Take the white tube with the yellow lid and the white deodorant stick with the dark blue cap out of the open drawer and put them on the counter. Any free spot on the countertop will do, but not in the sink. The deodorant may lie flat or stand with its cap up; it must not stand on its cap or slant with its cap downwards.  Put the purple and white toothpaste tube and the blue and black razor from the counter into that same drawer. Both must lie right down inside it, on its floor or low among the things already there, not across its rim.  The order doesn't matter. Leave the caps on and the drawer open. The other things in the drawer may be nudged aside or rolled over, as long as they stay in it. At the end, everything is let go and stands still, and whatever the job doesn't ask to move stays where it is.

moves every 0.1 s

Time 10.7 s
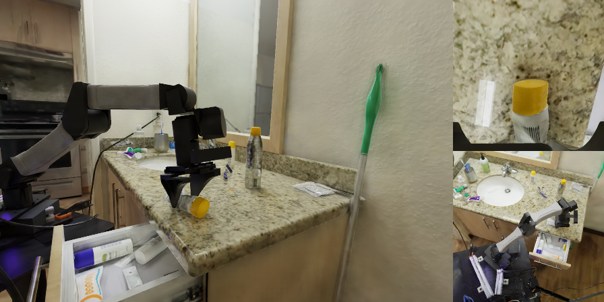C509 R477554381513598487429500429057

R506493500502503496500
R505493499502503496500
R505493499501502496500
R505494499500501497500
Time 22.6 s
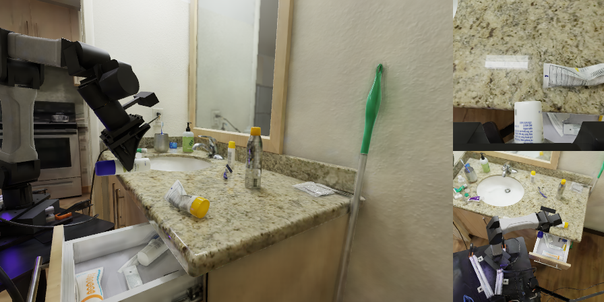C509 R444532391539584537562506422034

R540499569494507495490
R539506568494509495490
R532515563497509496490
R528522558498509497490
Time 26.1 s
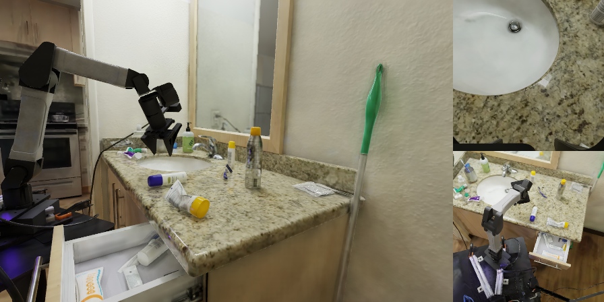C509 R445535455520583552595497469066

R454486555505460497500
R455486557505460497500
R457486559506461498500
R458490560505463499500
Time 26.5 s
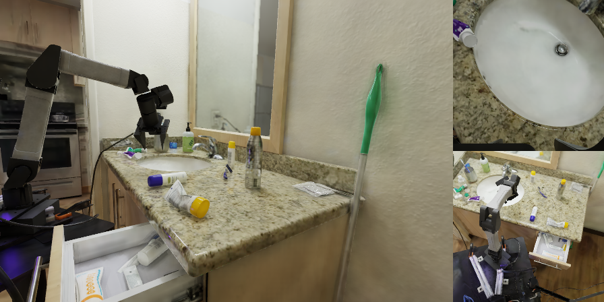C509 R431533475499581558600495508066

R457495559504464500500
R455497558504465501500
R454495558504465502500
R455493558504467502500
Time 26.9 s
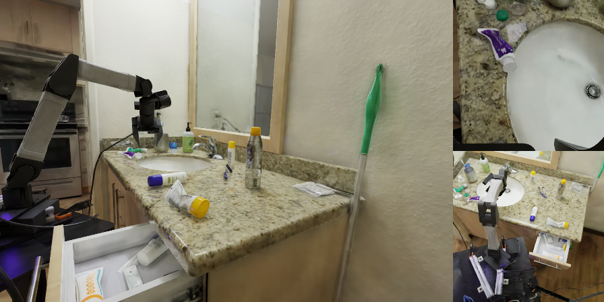C509 R418533496478580556590494543066

R455493557504468502500
R458494549503471502500
R461495540502474503500
R470496525501481503500
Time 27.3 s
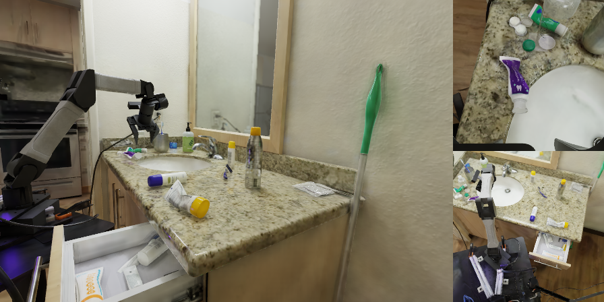C509 R406533515463578550574492567066

R477496515500486503500
R484496503499491504500
R491495499500495503500
R494495496500497503500
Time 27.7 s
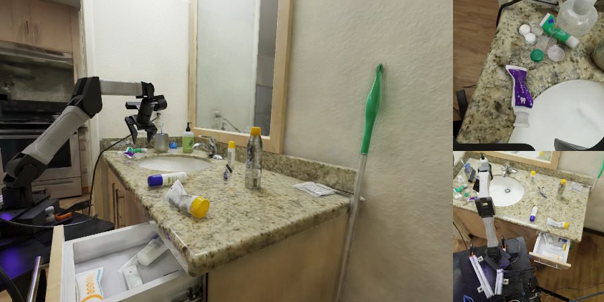C509 R402533518459578546569493573066

R495495496500497503500
R496495498501498502500
R496495499502498502500
R497496499
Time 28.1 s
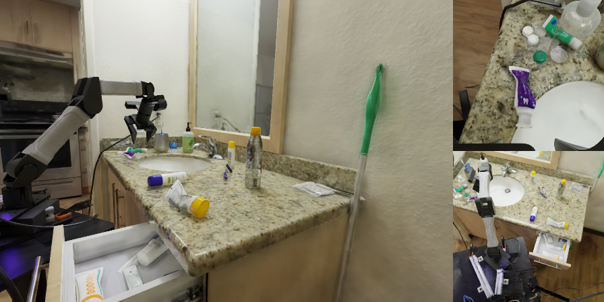C509 R401533518457578546567494574066

R498497499
R499498498
R500498498
R501498499
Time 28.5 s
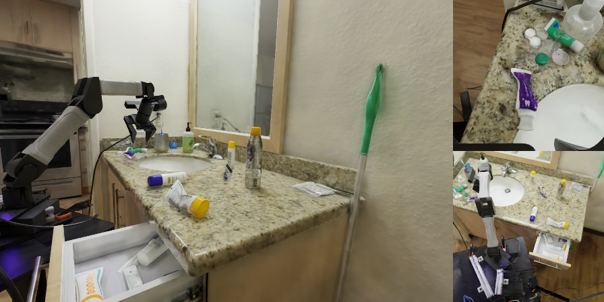C509 R400532517455577546567495574066

R501498499
R502497499
R501498499
R501497499
R500497500
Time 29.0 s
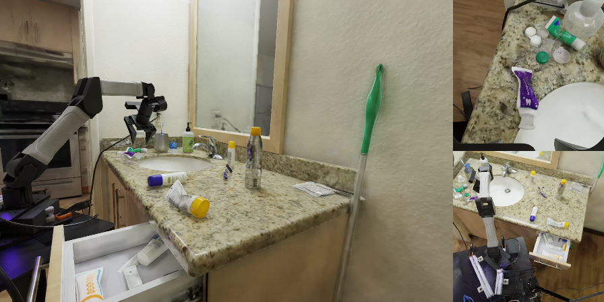C509 R400533517455577545567496574066

R501495501
R501495501
R495502506
R490509511502500500500
R480521520502499501500
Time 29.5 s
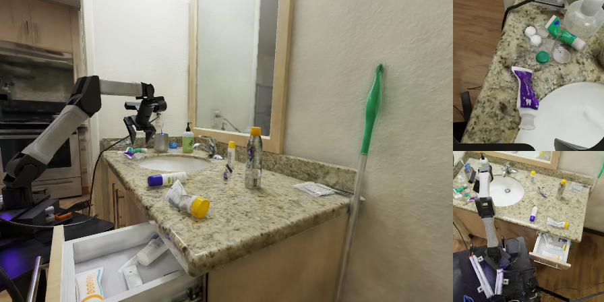C509 R400535517455577546567495574066

R473531529503499502500
R472535533504498502500
R476533531505499501500
R487525526505500500500
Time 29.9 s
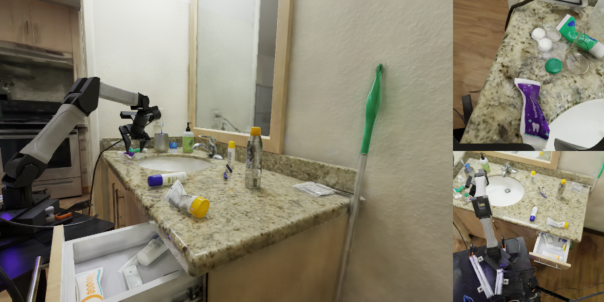C509 R390546523452576544565497576066

R493523521505501500500
R498518516504502500500
R497520512
R497516509
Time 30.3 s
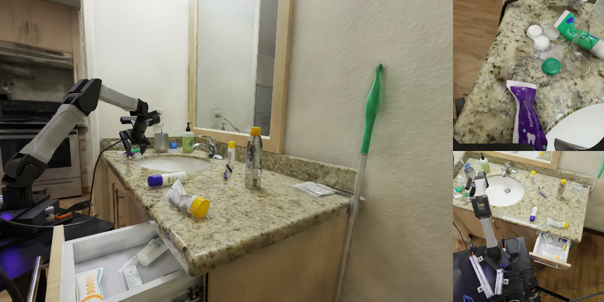C509 R390551526453575547566495575066

R497514508
R497511506
R496509505
R496507504
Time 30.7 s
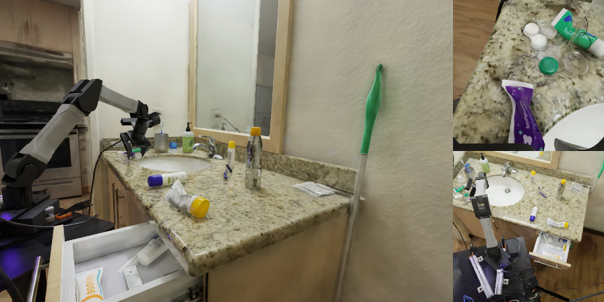C509 R391552527454574548566493574066

R495507503
R495507502
R495507502
R495507502
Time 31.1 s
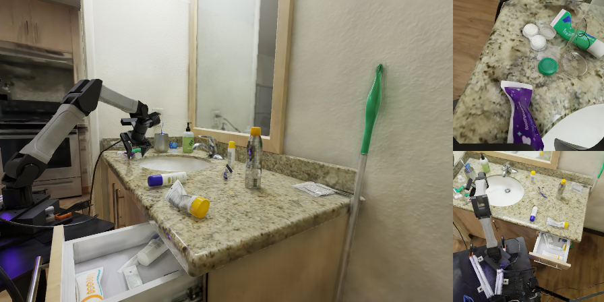C509 R391552528454574549567493574066

R496507501
R497507500
R499507500
R500506499
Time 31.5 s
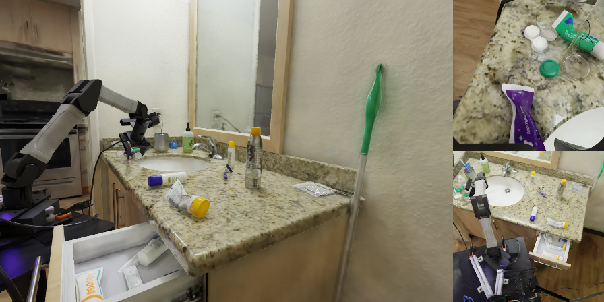C509 R390553528453574548566493574066

R500505500
R500505500
R501504500
R500504500
R500503500
R500503500
R500503500
R501503500
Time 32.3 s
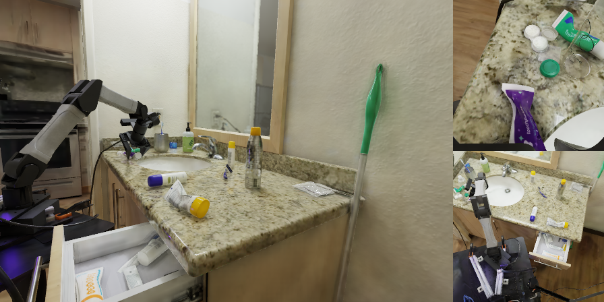C509 R390553528453574548567494574066

R500503500
R500503500
R500503500
R500503500
R500503500
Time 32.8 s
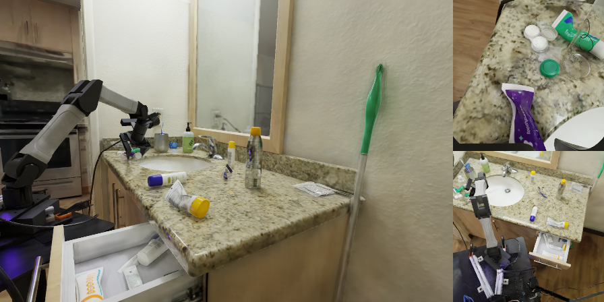C509 R390553528453574548567494574066

R501503500500499499460
R501503500500499499460
R503502502501499498460
R505501504502499496463
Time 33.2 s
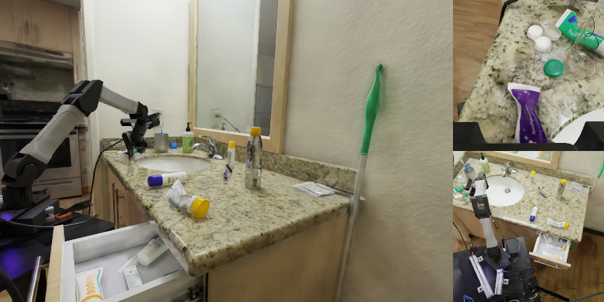C509 R388553527451573547567497574037

R505501504502499496464
R505501504502500496464
R505501504502499496490
R505501504502499496490
R504490500502500496490
R503479495502500496490
R503463486501501496490
R503447476501503497490
R512441458500510497490
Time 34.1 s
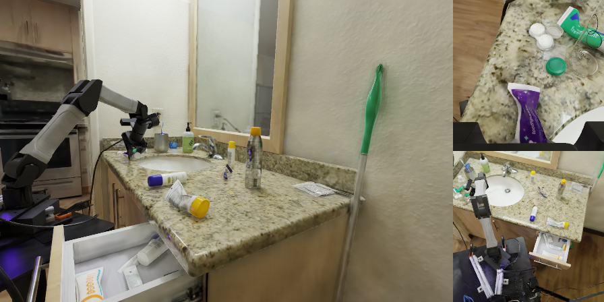C509 R388552525451575545567499574037

R519436445501518498490
R532442433501526498490
R541453431501532499490
R544464434501534499490
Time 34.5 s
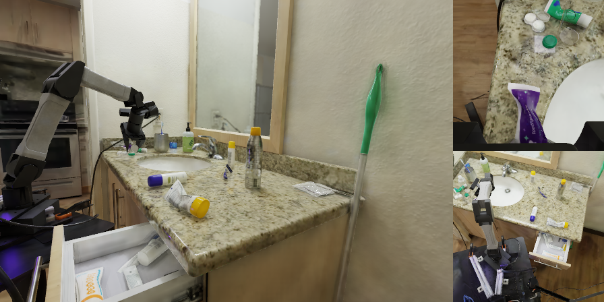C509 R397542504463576553583502556037

R542471435500534499490
R539471437500533499490
R538470436501533499490
R538469435502533499490
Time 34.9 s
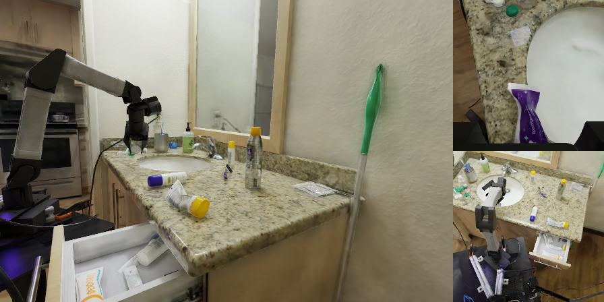C509 R410539484480579559597505525037

R537471433502533500490
R535472433501533500490
R532474433500532501490
R529475432500532502490
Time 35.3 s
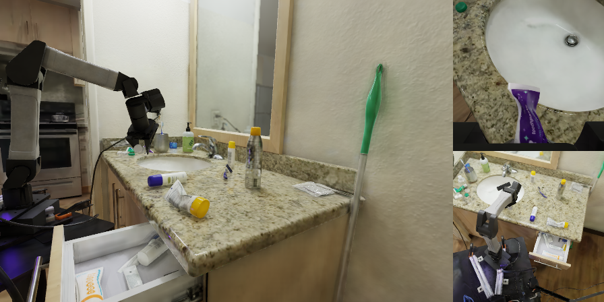C509 R425536463500579561599507491037

R526476430500532502490
R523477429500532503490
R522476429501531502490
R520475429501530502490
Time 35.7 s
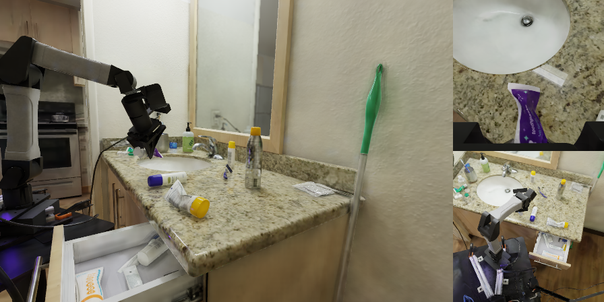C509 R436535439516580557590512458037

R521473430501530501490
R520474429501530501490
R518480429502529502490
R511486426502528503490
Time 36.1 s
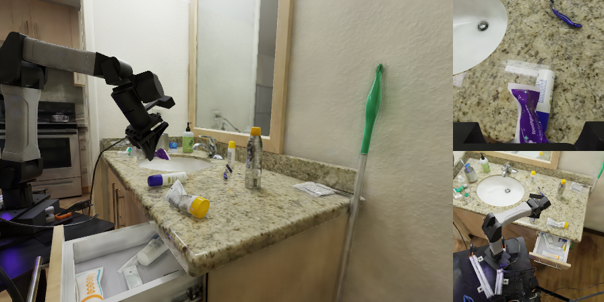C509 R445532415532580550572514432037

R506488425502527503490
R495490423502523502490
R486492422501520501490
R475499424501516500490
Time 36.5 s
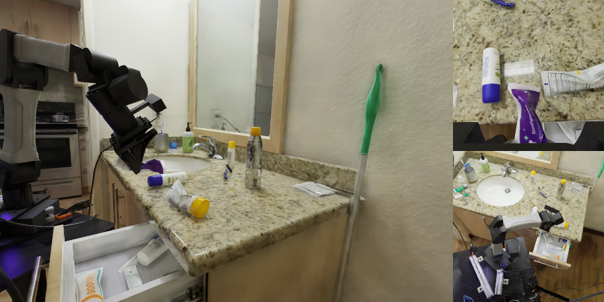C509 R445535387541582540549517415037

R470504427501512499490
R474516447502506498490
R479527466502502498490
R487528488502499498490
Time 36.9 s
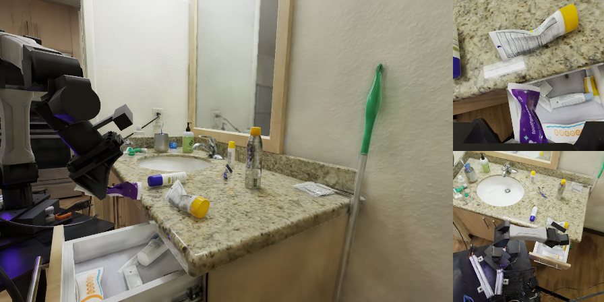C509 R437544367542583536538520410037

R497520499501498496490
R503502500500498493490
R506491499499499492490
R505486500499499492490
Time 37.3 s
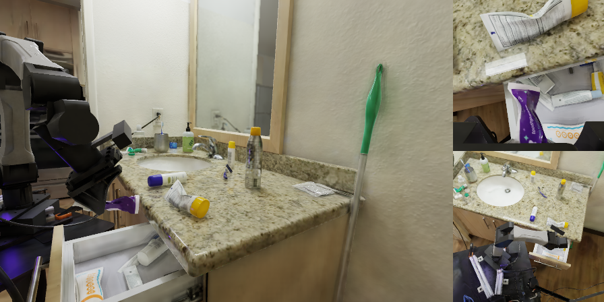C509 R436551367542583537540520410037

R503486502500500494490
R501487503500500495490
R499487504501500495490
R499487503500500496490
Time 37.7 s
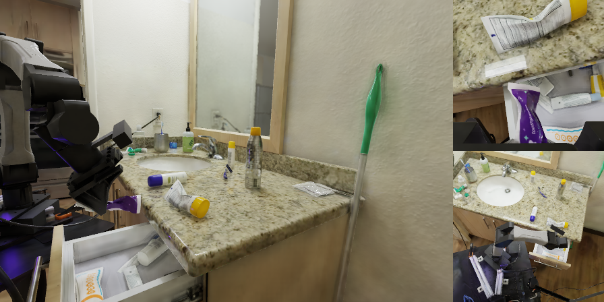C509 R437551368543582538540520411037

R499487502500500496490
R500488500499500497490
R499492499
R498498499
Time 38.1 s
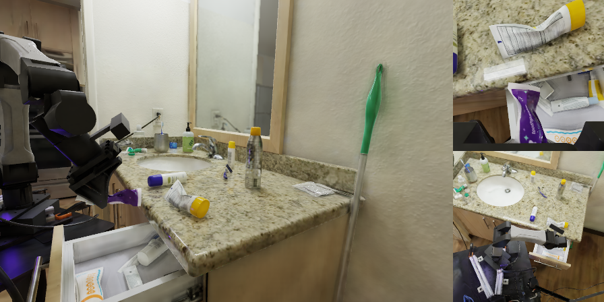C509 R437547368546581537541518411037

hold
hold
hold
hold
